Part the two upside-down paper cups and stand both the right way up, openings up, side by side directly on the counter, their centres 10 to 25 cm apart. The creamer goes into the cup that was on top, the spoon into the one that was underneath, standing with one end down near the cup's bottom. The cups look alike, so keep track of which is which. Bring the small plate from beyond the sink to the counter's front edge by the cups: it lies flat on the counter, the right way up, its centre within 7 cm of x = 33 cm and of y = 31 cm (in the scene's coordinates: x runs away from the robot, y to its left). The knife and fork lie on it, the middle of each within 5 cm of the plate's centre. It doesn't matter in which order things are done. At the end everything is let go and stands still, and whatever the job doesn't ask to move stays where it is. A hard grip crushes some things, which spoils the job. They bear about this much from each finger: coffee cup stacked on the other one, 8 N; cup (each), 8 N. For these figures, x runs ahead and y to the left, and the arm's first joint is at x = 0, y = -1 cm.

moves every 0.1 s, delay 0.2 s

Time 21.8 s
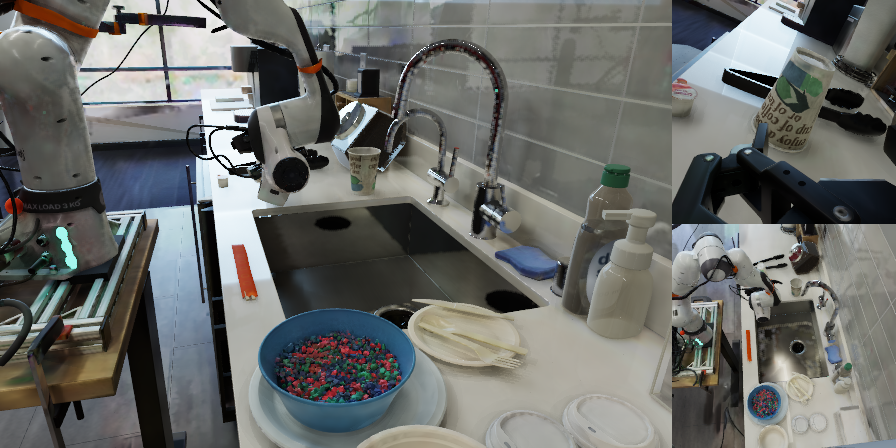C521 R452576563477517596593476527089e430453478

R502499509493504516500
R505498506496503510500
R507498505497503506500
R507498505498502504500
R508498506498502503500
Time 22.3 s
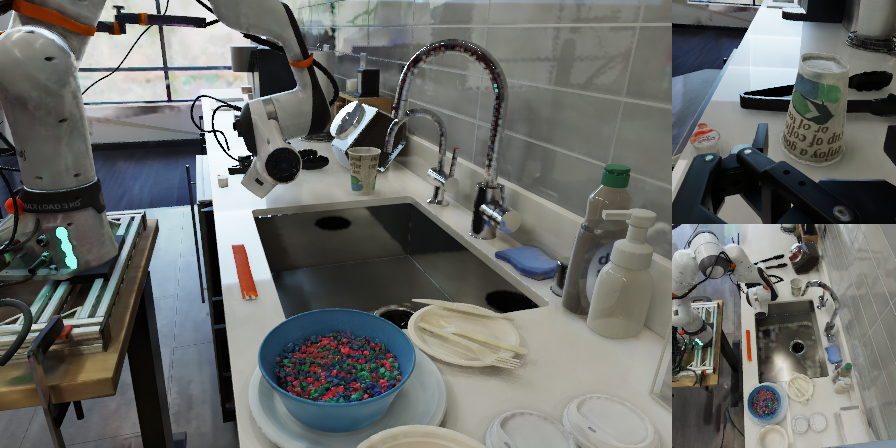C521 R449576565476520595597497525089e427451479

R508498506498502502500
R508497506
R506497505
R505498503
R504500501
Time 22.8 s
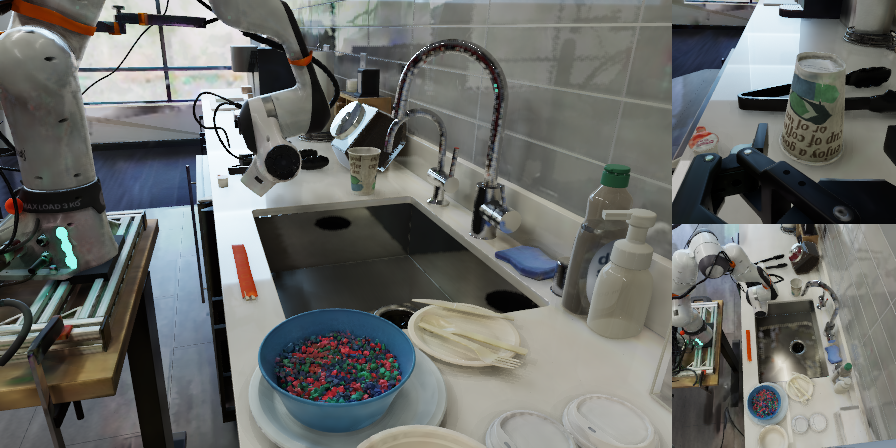C521 R450575566477521595597500524089e427450479

R502502500
R501502500
R500502500
R499502501
R499502501
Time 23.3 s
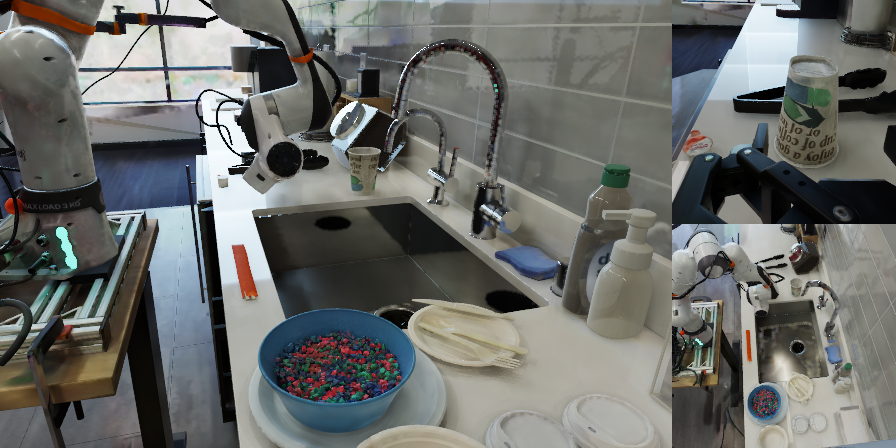C521 R450575567477521595597500523089e427450479

R499503501
R500503500
R500503500
R500502500
hold
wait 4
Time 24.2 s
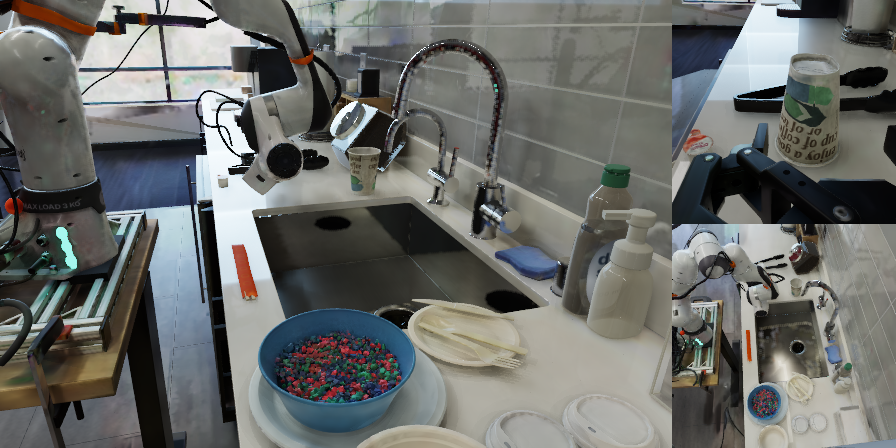C521 R451575567477521595597500523089e427451480

R499501505
R498502510
R495505526
R492508540
R489511549
R487513553
R489514550
R491514545
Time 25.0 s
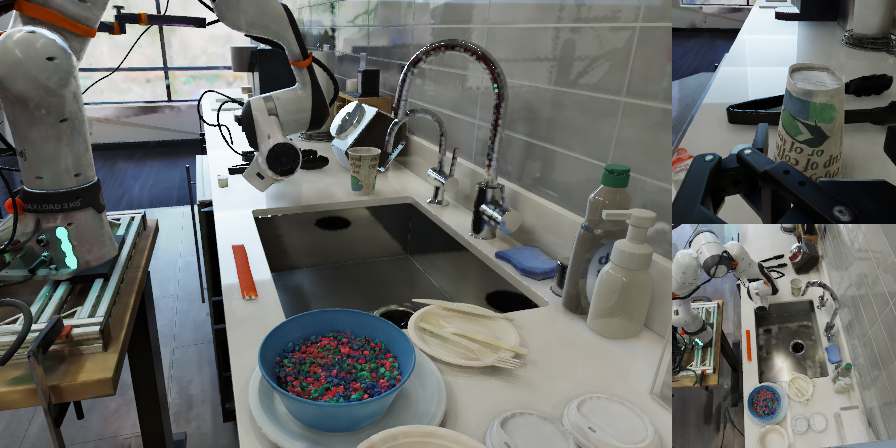C521 R447577581477520595597500523089e428454484

R495513535
R497511526
R500508515499501499481
R501506508499501499481
R501504504499501499484
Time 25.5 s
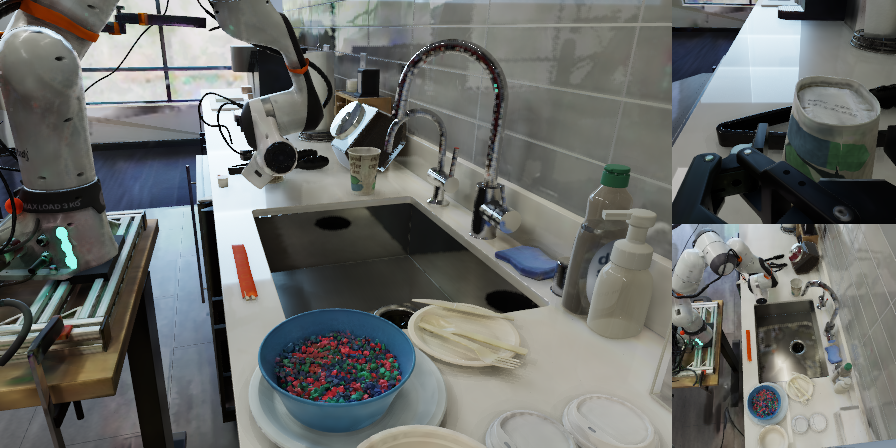C521 R445580592477520595597500524086e428458490

R500502502500500499494
R500502502
R499502501
R499502501
R499501501
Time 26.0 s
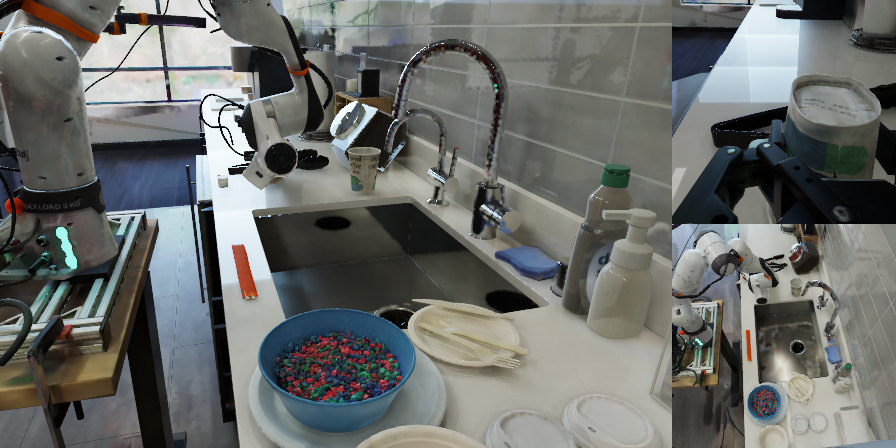C521 R445580593477520595597500524070e429459491

hold
hold
hold
R501503499
R501506499
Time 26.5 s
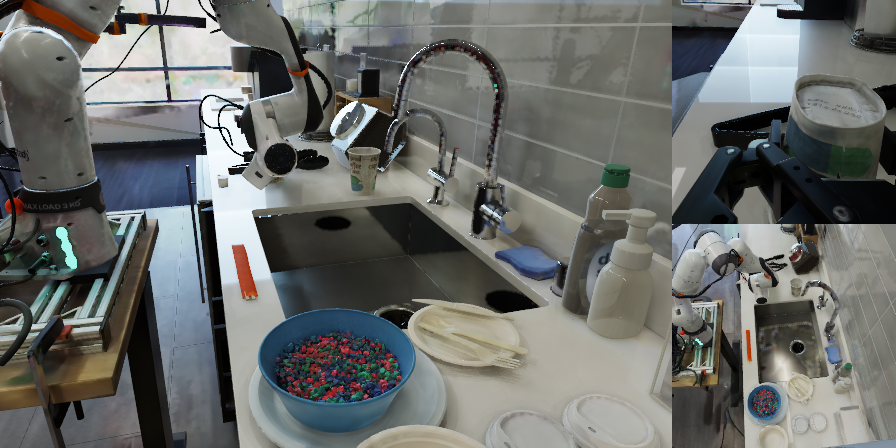C521 R445581593477520595597499524070e429459491

R501510499
R501513499
R501514500
R501513500
R501509500
R501505500
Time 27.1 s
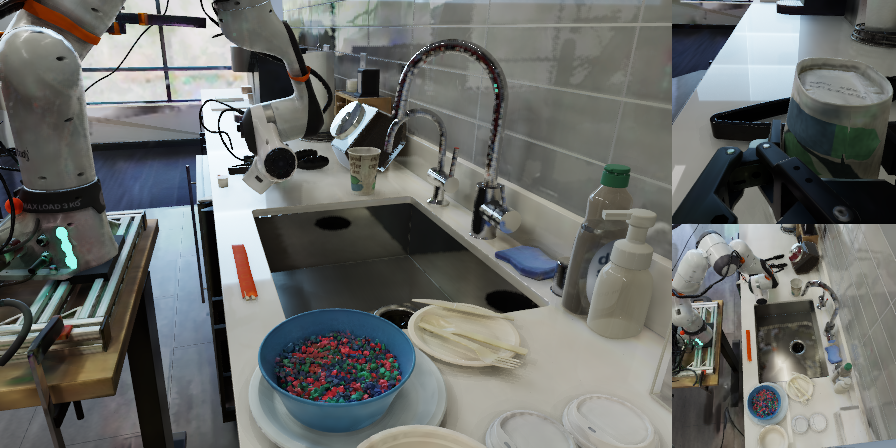C521 R445584593477521595597499524070e430461492

R501503500
R500503499
R500503499
R500503499
R500502499
R500502499
R500502499
R500502499
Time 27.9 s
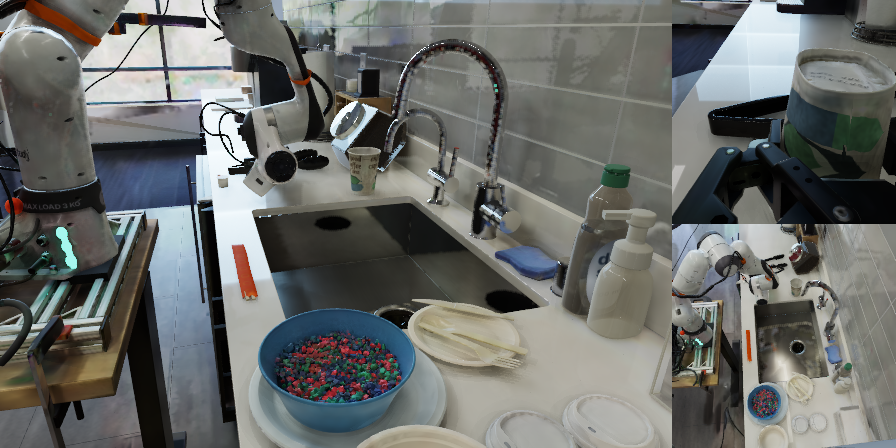C521 R445585594477520595597499524070e431462493

R500502499
R500502499
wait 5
R500499499
R499496498
R499488498
R498481497
R497473497
R497465496
R496463496
R496463496
R495469496
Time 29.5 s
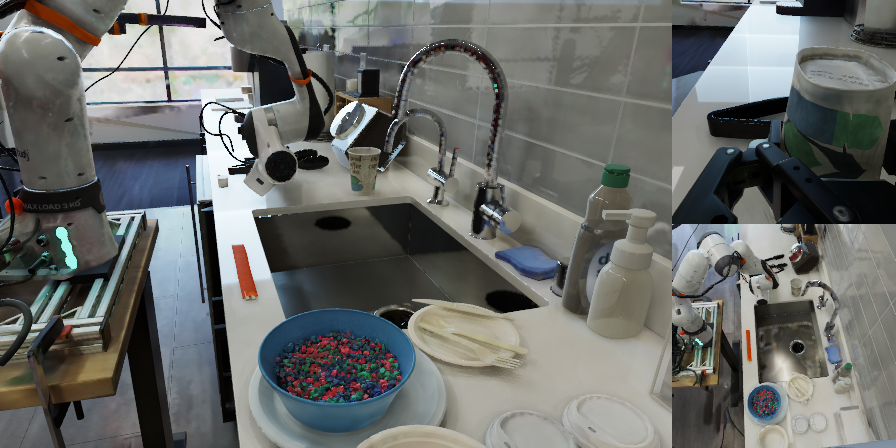C521 R445583593477520595597498524070e430461492

R494474497
R494478497
R494480497
R494481498
R495480498
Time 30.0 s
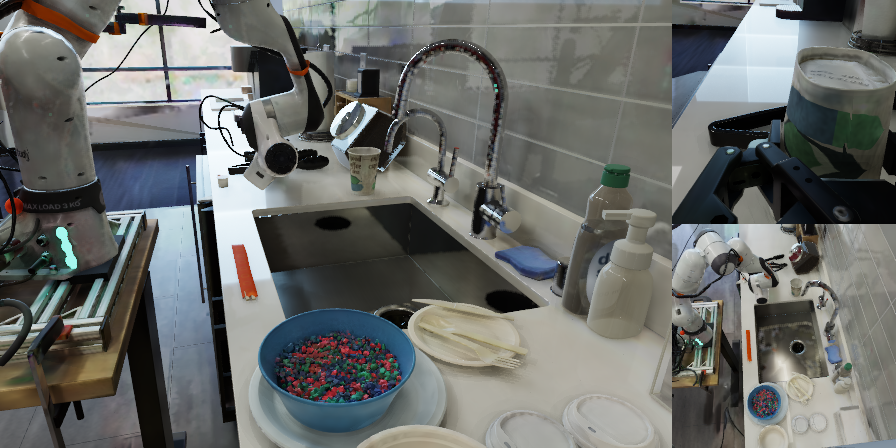C521 R445580593477520595597497524070e428458491

R496481499
R497483500
R499488500
R500494500
hold
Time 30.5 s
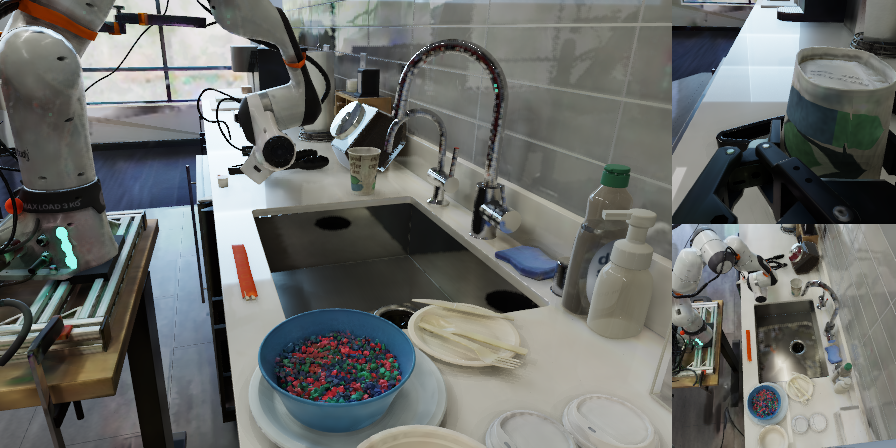C521 R444575593477521595597499524070e426455490

R502503500
R502504500
R502503501
R501503502
R500503503
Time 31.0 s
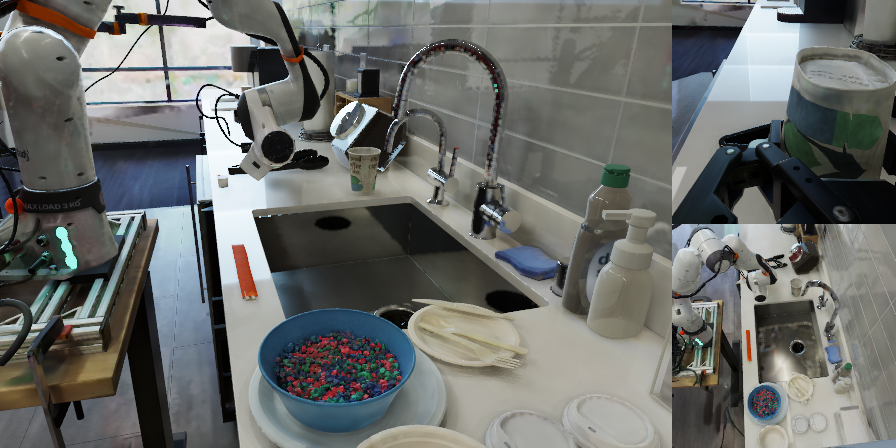C521 R444574592477521595597500523070e425454489

R500503503
R501503503
R502502502
R502501502
R502500502
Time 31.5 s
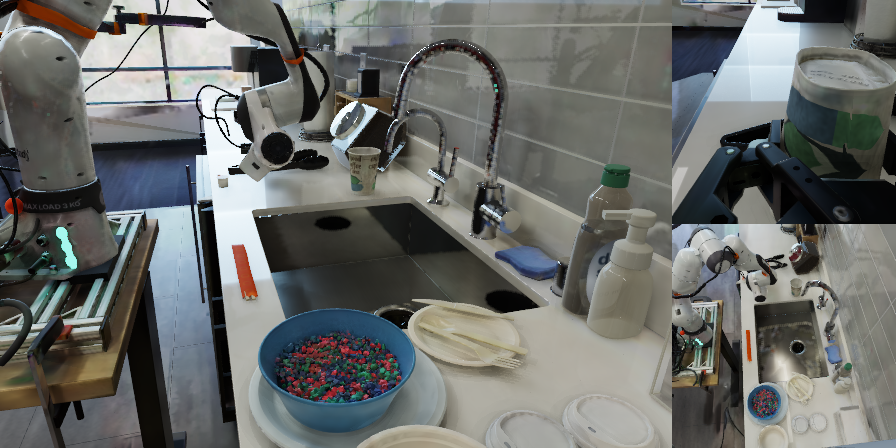C521 R444575592477521595597500523070e426454489

hold
hold
hold
hold
hold
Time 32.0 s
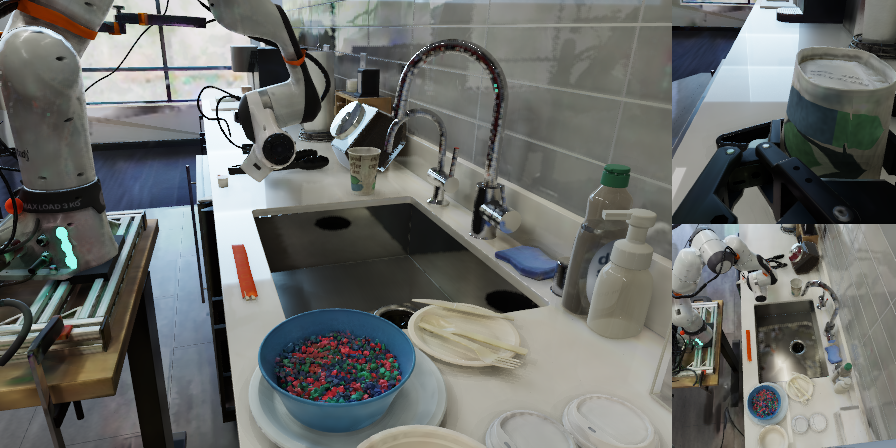C521 R444575593477521595597499523070e426455489

R500498498501500498500
R501498497502499496500
R503496493505498489500
R506495489507497483500
R509493483511495474500
R510493477514494468500
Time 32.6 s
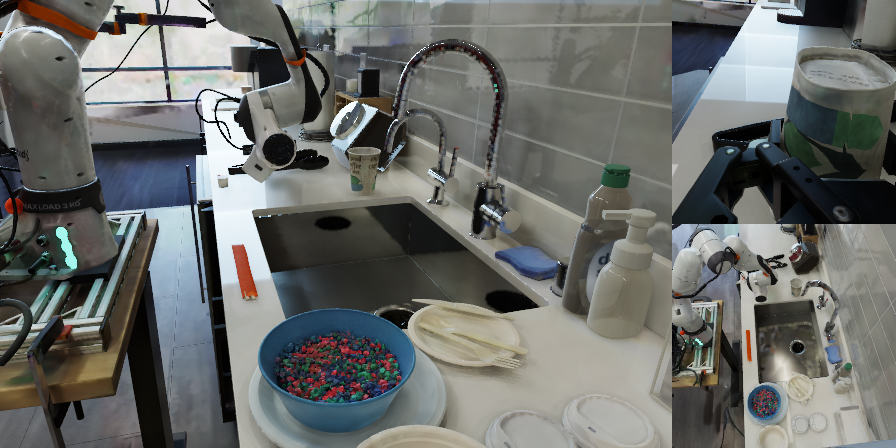C521 R445575592478519596596489525070e427455488

R512491471518492459500
R514490467520491452500
R516489464522490447500
R516488463524489443500
R517487464525489441500
